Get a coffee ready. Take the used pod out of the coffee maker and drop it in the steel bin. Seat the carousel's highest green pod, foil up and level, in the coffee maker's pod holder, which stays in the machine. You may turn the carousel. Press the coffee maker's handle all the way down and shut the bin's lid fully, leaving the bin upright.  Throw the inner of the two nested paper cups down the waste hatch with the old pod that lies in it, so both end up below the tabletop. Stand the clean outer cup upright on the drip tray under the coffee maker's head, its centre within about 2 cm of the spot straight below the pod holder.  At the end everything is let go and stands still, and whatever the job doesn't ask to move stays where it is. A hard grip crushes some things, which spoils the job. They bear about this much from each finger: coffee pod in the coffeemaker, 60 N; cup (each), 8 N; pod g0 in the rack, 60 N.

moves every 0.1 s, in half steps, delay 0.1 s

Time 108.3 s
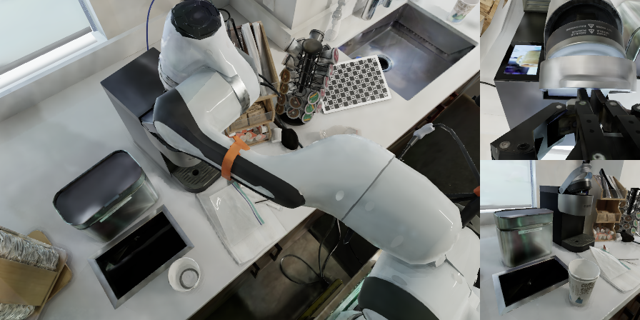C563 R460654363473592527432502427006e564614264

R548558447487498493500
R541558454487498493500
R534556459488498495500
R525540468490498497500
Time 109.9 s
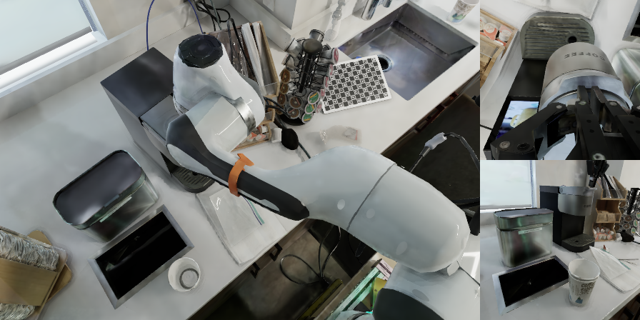C563 R469672355484597517432502427006e567611260

R503512488
R503512488
R503512488
R503512490
R503510492
R500510496
R498508500
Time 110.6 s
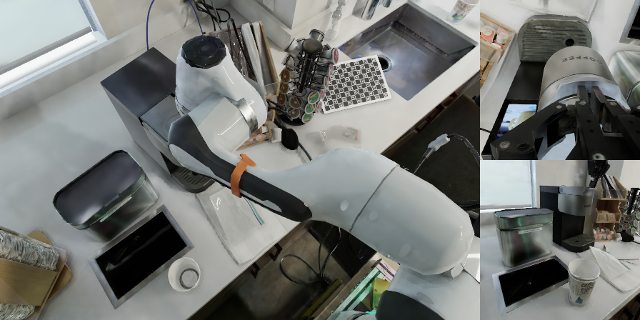C563 R470672353483597516432500426006e568611260

R498508502
R498508502
R498508502
R498508502
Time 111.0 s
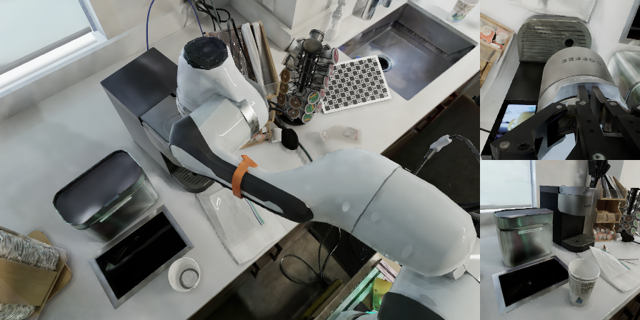C563 R470672353483597516433500426006e568611259

R498508502
R498508502
R498508502
R498508502
R498508502
R502494496
R509480491496500498500
R527472475495500493500
R544466460491500491500
R555474433491500489540
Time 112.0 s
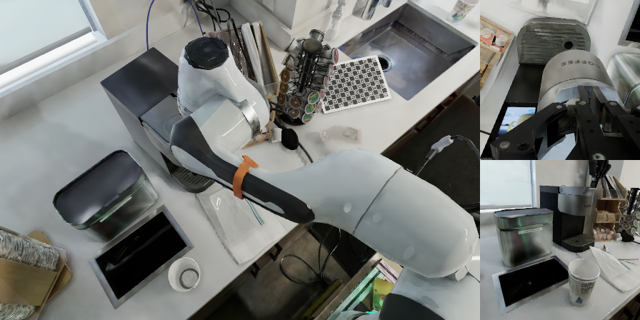C563 R471672351484598515433500426006e569610258

R559484414491498489540
R534504387493494489540
R510520368493490489535
R487532354493488489526
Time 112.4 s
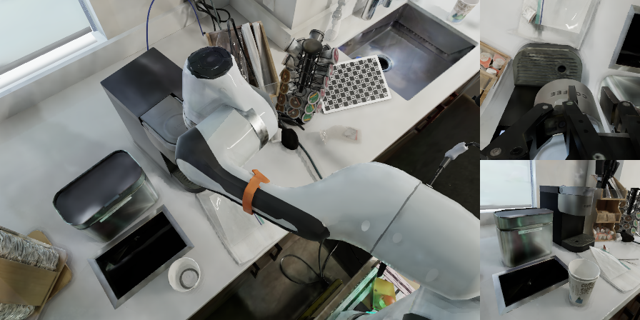C563 R477674339489599509435500424031e573608253

R475536351495488489518
R469536354495490491509
R467534358497490494500
R464532364497492494500
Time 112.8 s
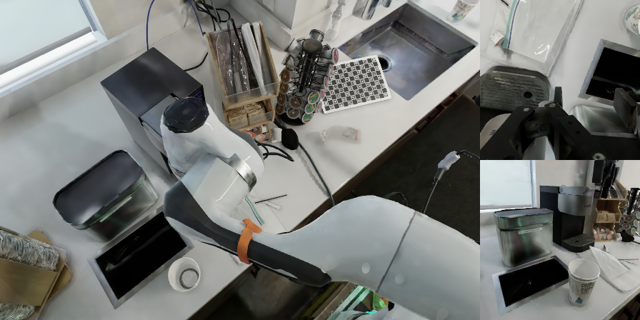C563 R473683316495600504443500418053e575607246

R462532365498492496500
R457538371498492496500
R457546375500494498500
R463558396500496498500
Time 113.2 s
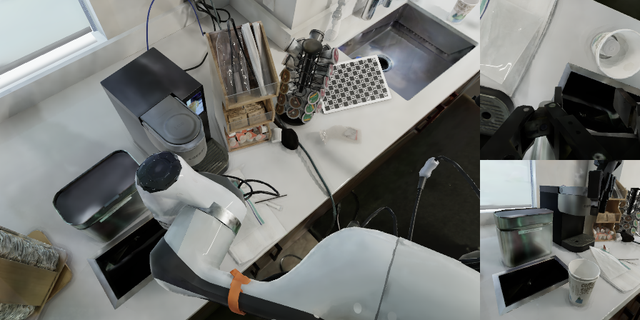C563 R468692293500600500450500413053e575607242

R467570414
R472574443
R474574463502504504500
R476556481502506504500
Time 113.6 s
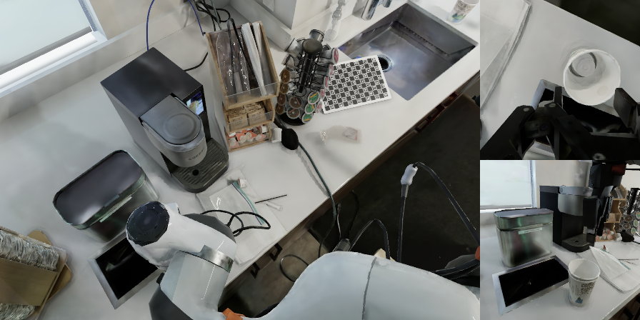C563 R466706279502600499453500412053e574607241

R475540489502506504500
R474518495504506504500
R472504497504506504500
R472492499504506504500
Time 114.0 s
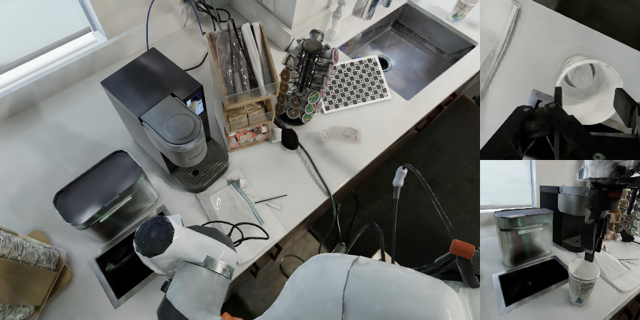C563 R466715276502600498453499412053e572608243

R472484503504504504500
R473482505506504505500
R473480505506504505500
R473480505506504505500
R473480505504504504500
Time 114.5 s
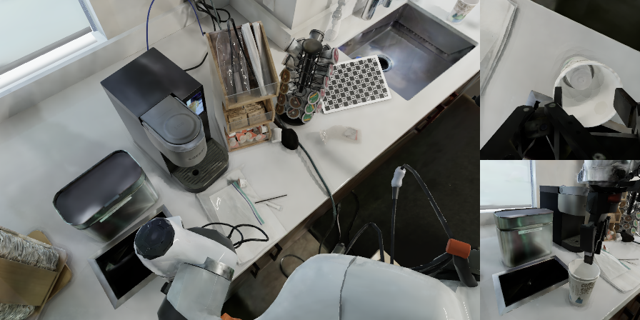C563 R465716276502600498453499412053e571608243

R477482506504504502500
R483486506
R489492507
R495498506
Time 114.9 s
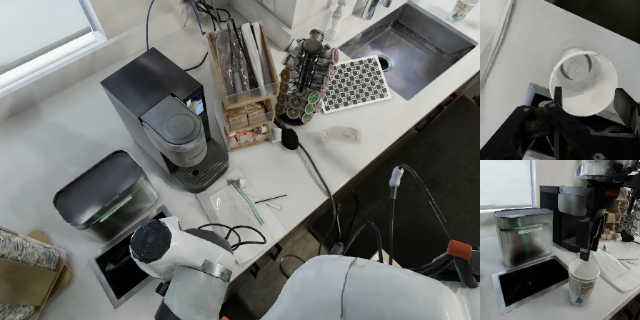C563 R463714276500600500451500413053e571608243

hold
R502502502
R504502498
R504500496
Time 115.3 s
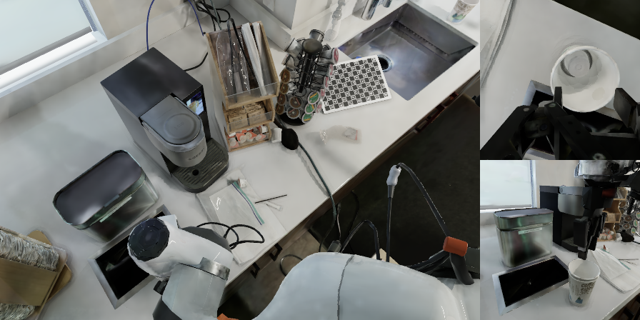C563 R462714277500600500451500413053e571608243

R504498496
R506496499
R506496499
R506496501
R504498500
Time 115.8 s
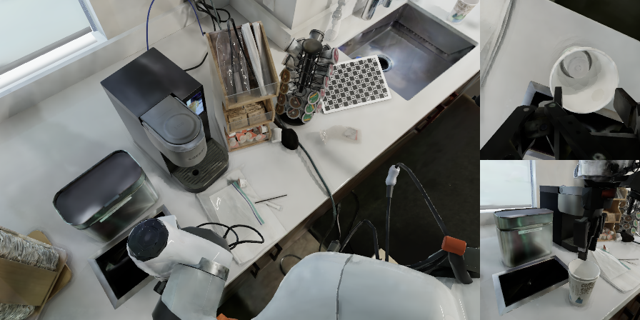C563 R462714276500600500451500413053e570608244

R504498500
hold
R498514500
R494532497
R494550497
R492566497
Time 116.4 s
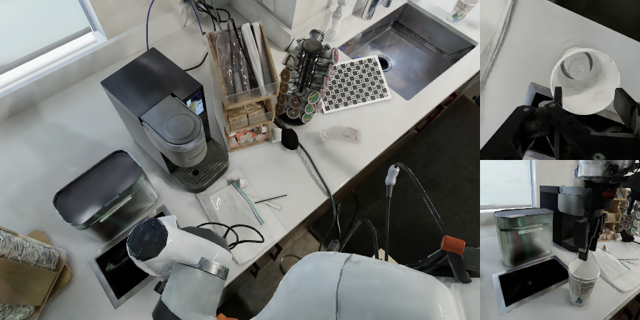C563 R463715276501600500451500413053e570608244

R490572499
R488570499
R488554499501500506500
R488546497501500506500
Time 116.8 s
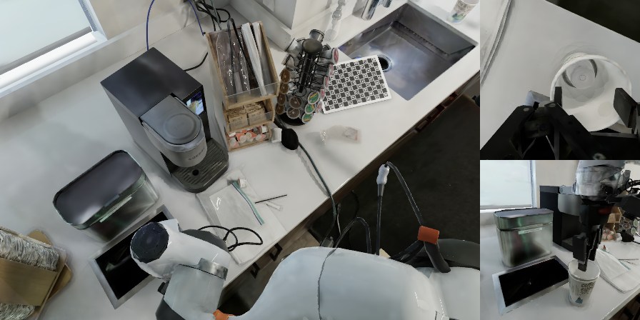C563 R463723276503600499451501413053e567609247

R488538497501500506500
R490536497501502506500
R490534497503502506500
R490528497503500506500
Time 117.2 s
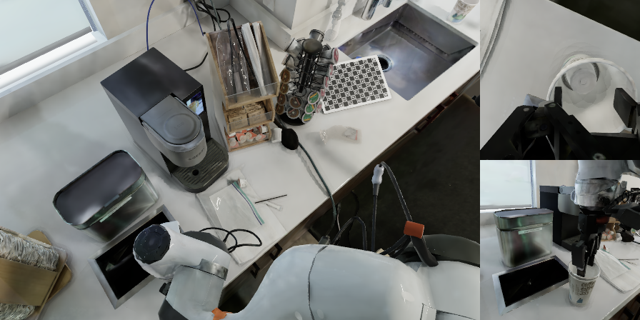C563 R463727276503600499451501413053e565610248

R490526497501500506500
R490526497501500506500
R490528497501500506500
R490530497501500506500
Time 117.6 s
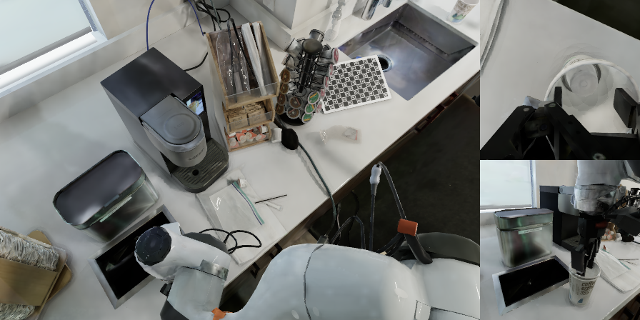C563 R463729276503600499451501413053e564610249

R490524497501502506500
R490520497501502506500
R492516497501500506500
R492516497501500506500
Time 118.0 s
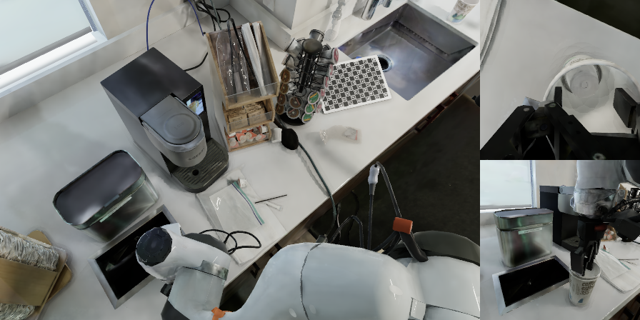C563 R462731276503600499451501413053e563610250

R492516497501500506500
R492516497
R494514497
R498512498
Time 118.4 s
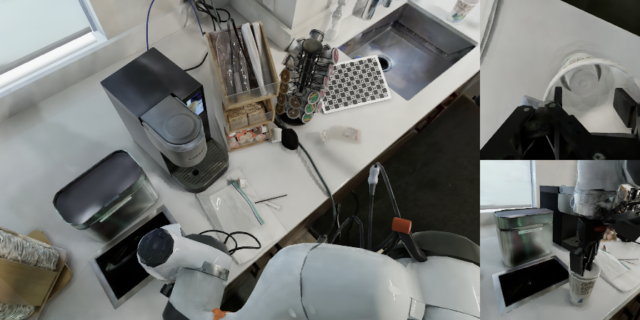C563 R462731276501600500451500413053e563610250

R500510500
R502508500
R502506500
R502506500
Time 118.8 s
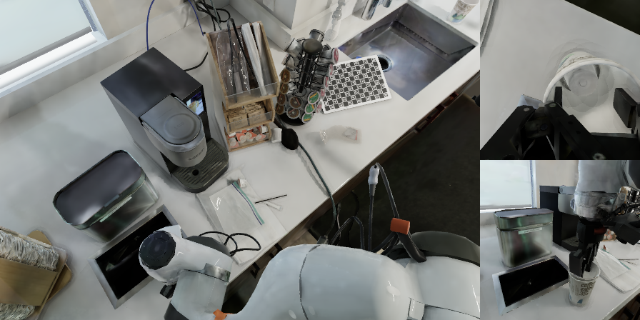C563 R461732276500600500451500413052e563610249

R502506500
R502506500
R502504500
R502504500
R502504500
R502504500
R502504500
R502504500
R502504500
R502496500
R502486500
R502460500
R502434500
R502402500
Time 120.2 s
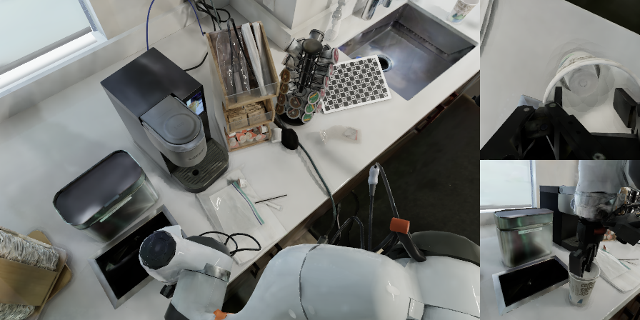C563 R461732276499600500451500413052e564610249

R502372498
R503354494
R505348490
R507362489
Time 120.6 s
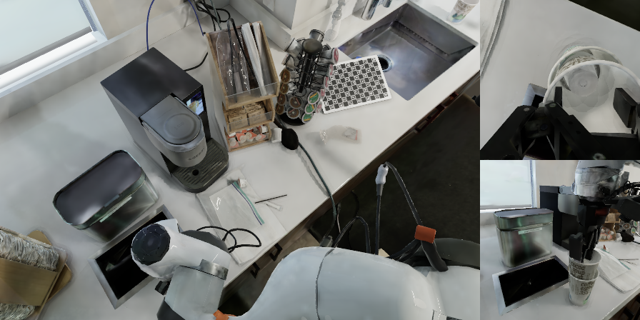C563 R460720278500600502449501414052e567609246

R507376487496496500500
R507400487494494499500
R507418487494494497500
R507436487494494497500
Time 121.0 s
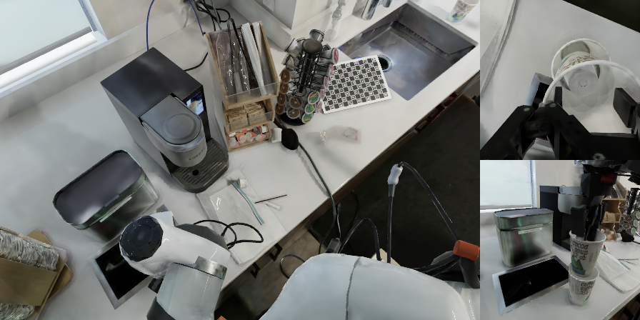C563 R460707278499600503449502414052e571608243

R507446487494494499500
R507454487494494499500
R508456485494494499500
R510458485494494499500
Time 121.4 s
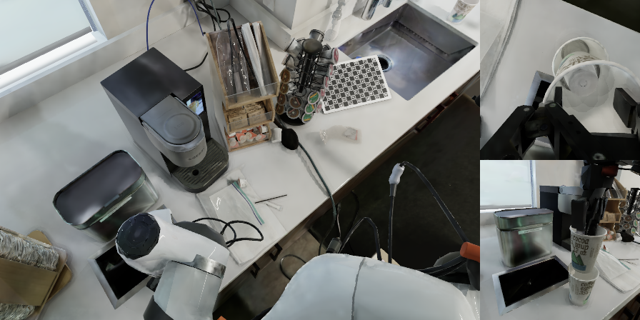C563 R460704278500600503449502414052e572608242

R508458485494494499500
R510460485494494499500
R510460485494494499500
R509464489496494500500
R507476493
R504490496
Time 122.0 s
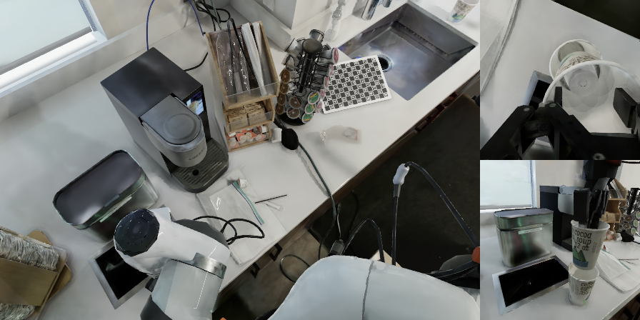C563 R461700276499600501451500413052e573607241

hold
R500506500
R500506500
R498506500
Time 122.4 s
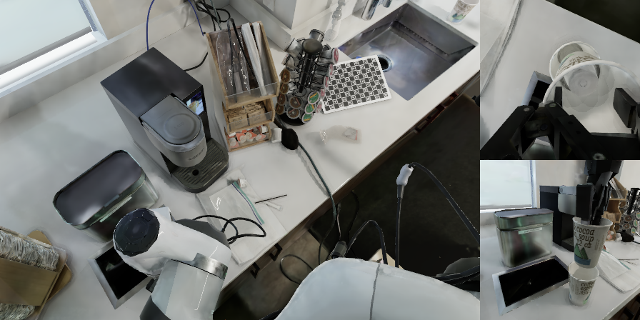C563 R462698276500600500451500413052e574607240

R498506500
R498506500
R498506502
R498504502
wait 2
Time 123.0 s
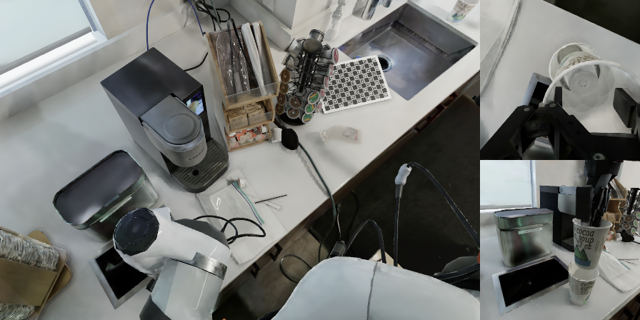C563 R462699276500600500451500413052e574607241

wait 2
R476498518500492500500
R456498534500482500500
R428500557500470500500
R408502575500464498500
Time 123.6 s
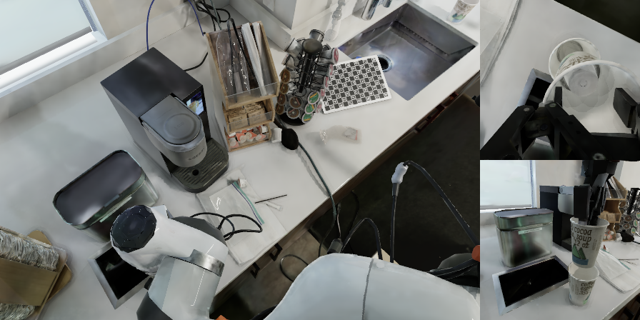C563 R460699277500600500454499411052e573607242

R399514582500458498500
R399524580500456496500
R408546571498456496500
R415564564499454494500
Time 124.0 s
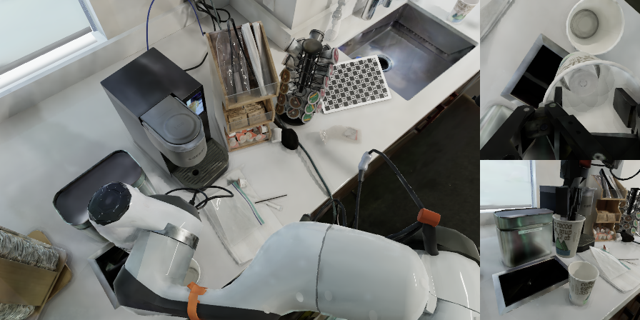C563 R446701289498600500474500403052e561612253

R424582554500454496500
R428594551500454496500
R435588542502458498500
R436580536502462500500
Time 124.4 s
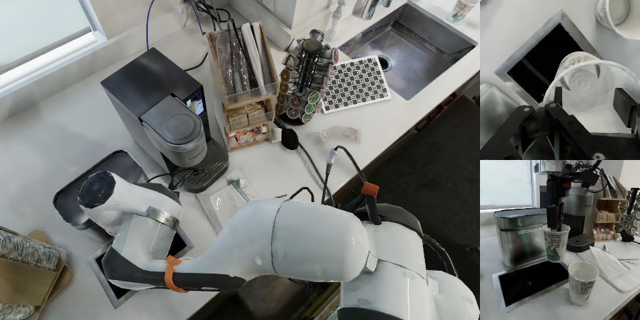C563 R438713297501600499497499400052e550620263

R443560526504470502500
R450542519504476502500
R461524512504482504500
R467514507504488504500
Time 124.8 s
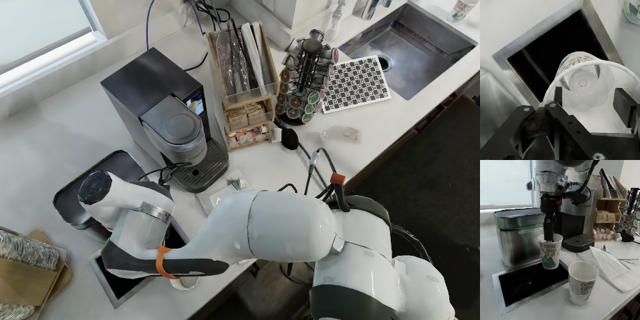C563 R433723301502600498510498401052e543626269

R474506503504492504500
R478502502506494503500
R480500502506496503495
R482500500506496503495
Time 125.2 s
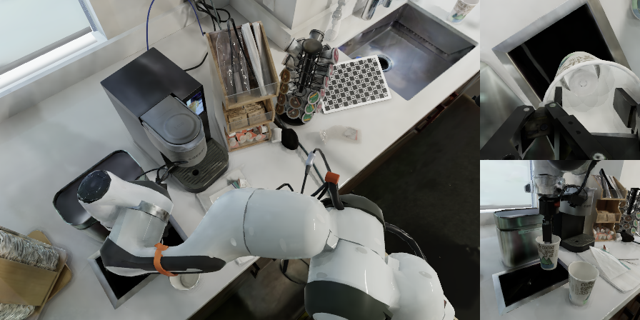C563 R431724302501600498513498401052e542628270

R484500500504496502500
R484500500504496502500
R486502499
R490502499
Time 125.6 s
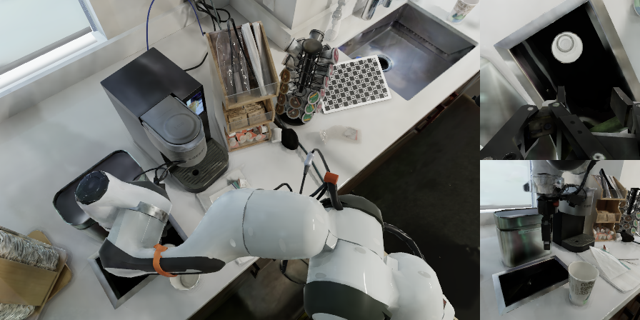C563 R430724302501600499514499401047e541628270

R500500500
R500500500
hold
hold
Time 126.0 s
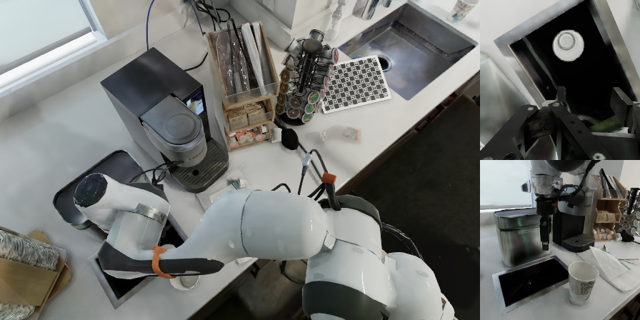C563 R429724302500600500515500401047e541628270

hold
hold
hold
R532494501497492508537
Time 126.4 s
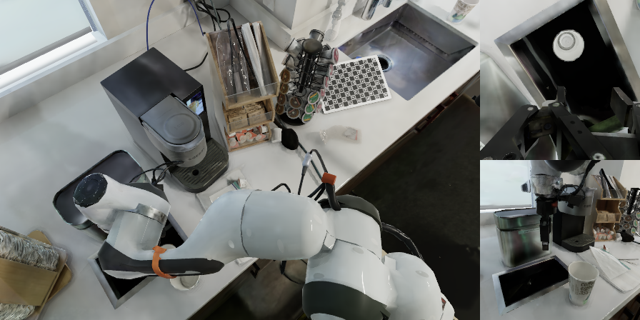C563 R429724302500600500515500401047e541628270

R562488502492482515537
R608480503487472525535
R648470503485466531526
R675466502486464535517
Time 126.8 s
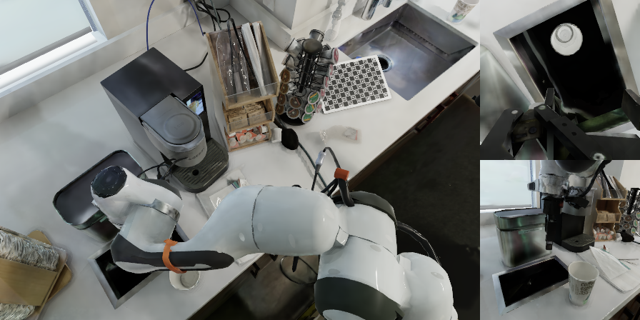C563 R433724303491599494526496403072e547624270

R687466499490464535508
R680478491492468535500
R666486485494470536500
R641500476492476537500
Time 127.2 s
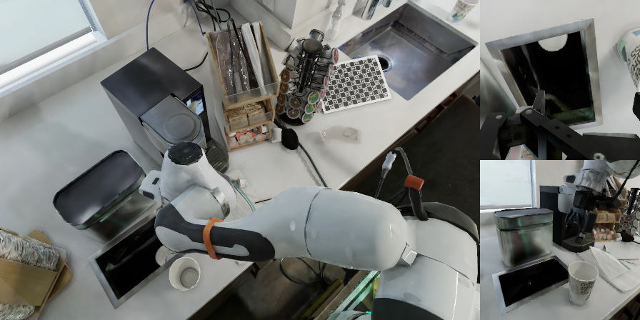C563 R453719304474594479545493411084e564613261

R622508472492482539500
R600522466488488541500
R585530459483494545500
R564540448477498546500
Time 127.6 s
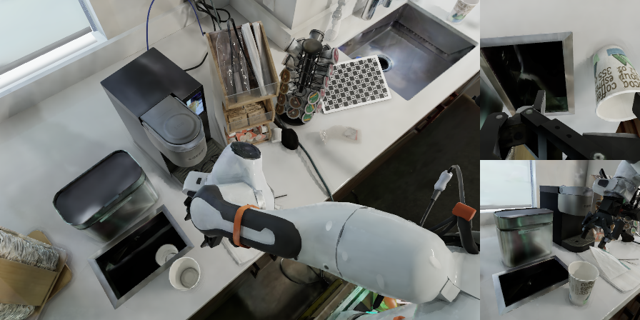C563 R468720301457585469555498417084e572608250

R548546441473502547500
R533548437471506549500
R521550436469508549500
R512548443471508545500
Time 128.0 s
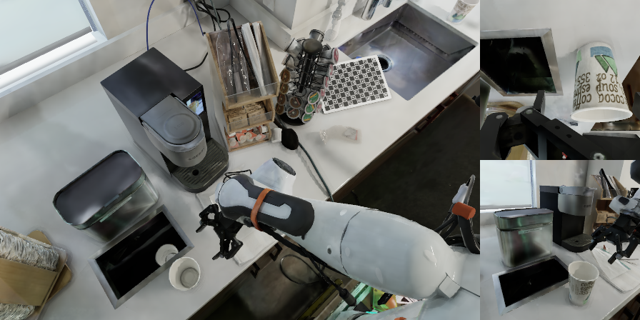C563 R474728294438568460555501416084e573608251

R509542453474506539500
R505530468479506532500
R502518478481506526500
R501506488486506521500
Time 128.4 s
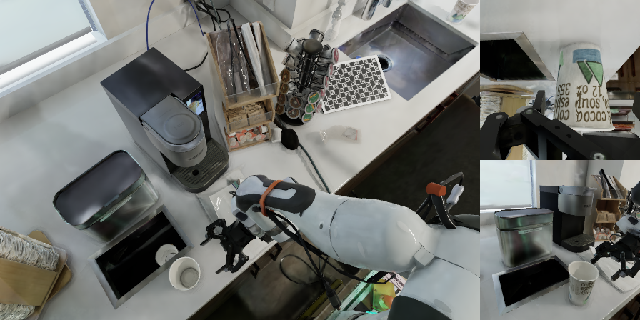C563 R475736286427551454553500415084e571610258

R501500492490506517500
R502492496493504513500
R502488496495504510500
R504486498495504508500
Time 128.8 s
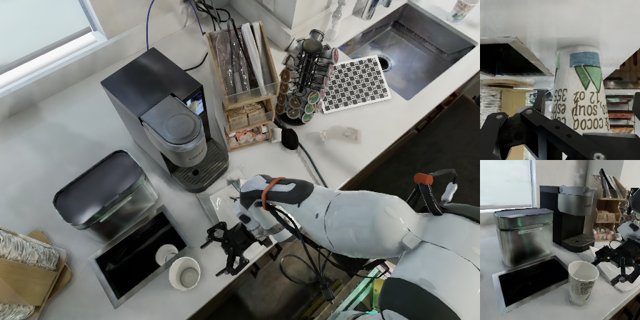C563 R474738285424546453552500415084e570612263

R504486500495504508500
R504486500497504508500
R504486500497504508500
R506490501497504506500
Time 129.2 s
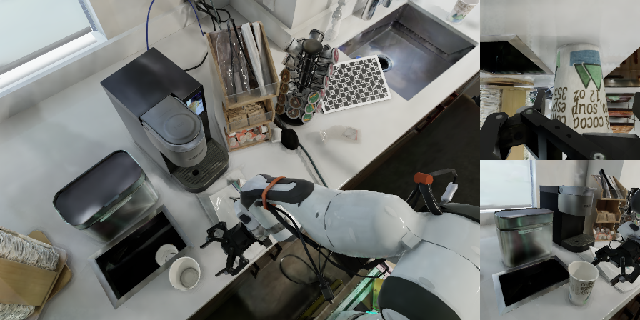C563 R474738285424544453552500415084e570612263

R506494499
R504496496
R502496496
R500496498
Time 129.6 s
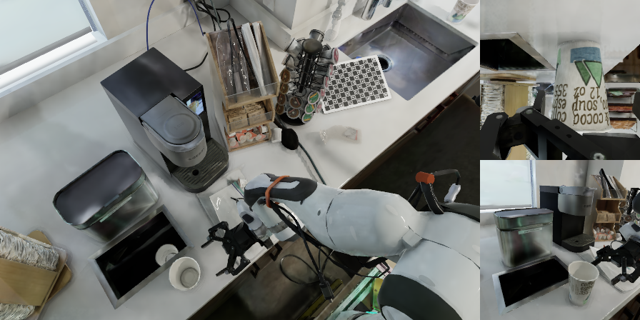C563 R475737285422542454551500414084e570612263

R500496498
hold
hold
hold
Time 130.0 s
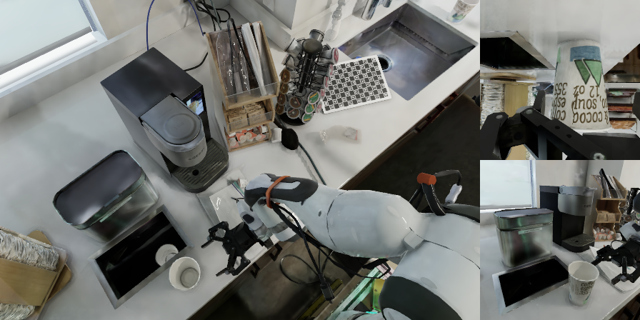C563 R475737285422542454551500414084e570611263

hold
hold
hold
R487510491498502500500
R474518483498506500500
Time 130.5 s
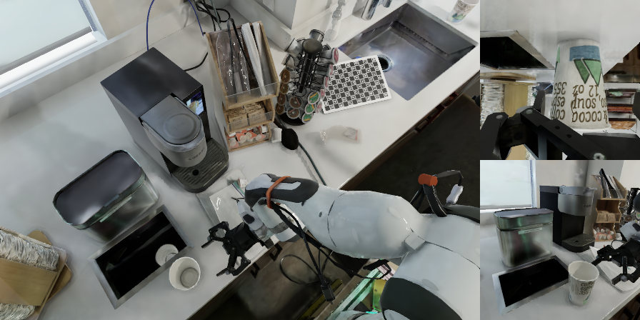C563 R475737285422542454551500414084e570611262

R464526476500506498500
R461534474502506498500
R460538478502506496500
R460536482502504496500
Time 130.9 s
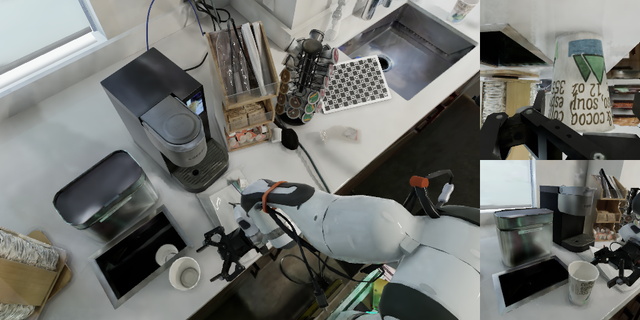C563 R471737282420540456548499412084e569611262

R461532486504502496500
R459528490504500496500
R456526493504500496500
R458524496
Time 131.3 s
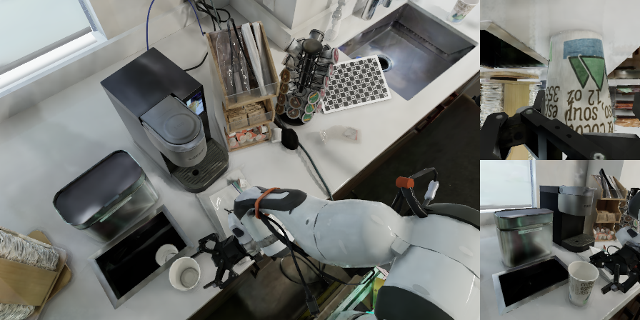C563 R466738277419540457546499411084e567612263

R462524498
R472524503
R474524503
R474524503
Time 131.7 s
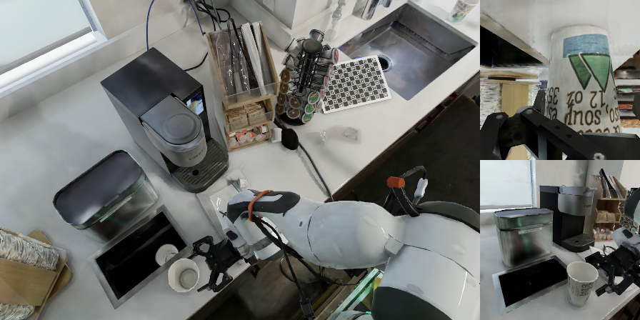C563 R462739275419540457547499412084e565613263

R472524501
R470524499
R474524501
R479524504
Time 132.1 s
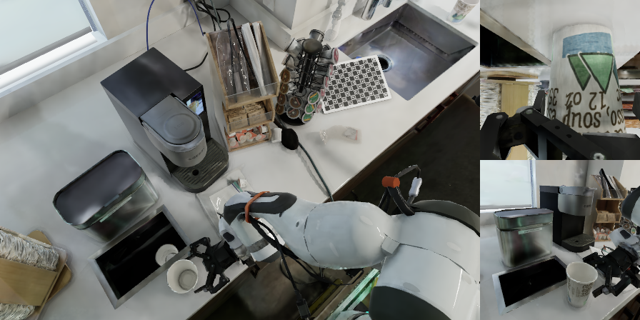C563 R460739274419540457546499411084e565613264

R483524508
R487522509
R487522509
R487518507
